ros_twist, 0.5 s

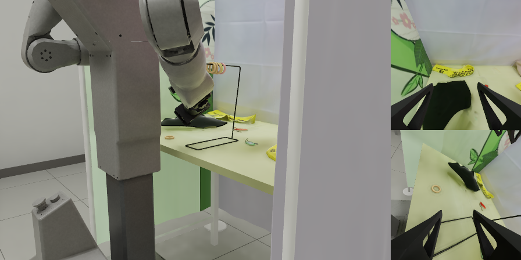R 230 -39 114, 46 78 -43, 82 -19 54, 62. L 442 242 273, 92 -2 -39, 0 -100 4, 89. Camera -518 -1061 338, 59 78 -22, 80 -60 -1

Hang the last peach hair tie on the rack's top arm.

right_twist: {linear: {x: -0.020, y: 0.165, z: -0.112}, angular: {x: -0.30, y: 0.91, z: 0.18}}
right_gripper: {position: 0.064}
left_twist: {linear: {x: 0.000, y: 0.000, z: 0.000}, angular: {x: 0.00, y: 0.00, z: 0.00}}
left_gripper: {position: 0.089}
